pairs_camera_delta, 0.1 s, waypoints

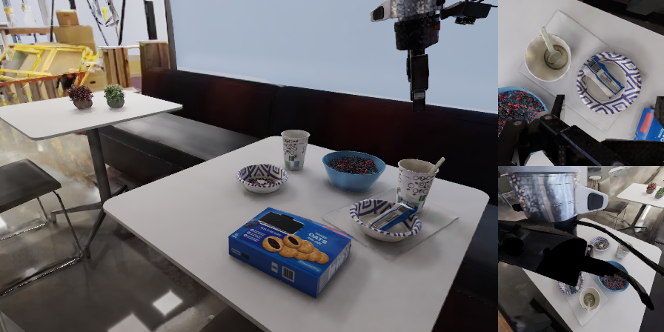R 340 -121 658, 19 92 34, -37 39 -84, 88. Camera 436, 0 -91 -40

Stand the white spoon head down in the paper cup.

position x=-6 y=+1 z=+0 rotation rx=-0.7 ry=-1.3 rz=+1.0 grip=+1
